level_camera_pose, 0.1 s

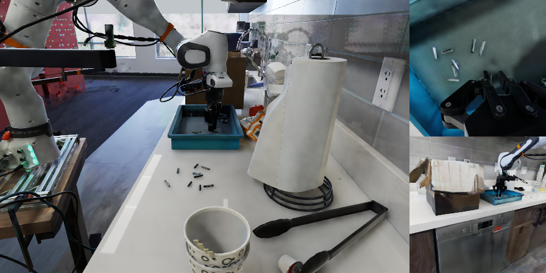R 30 356 927, -3 100 -2, 39 3 92, 26. Camera 380, 0 39 92, 100 0 0
R507589482497600498539503592026

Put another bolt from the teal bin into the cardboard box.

R507591481500600500540500591026
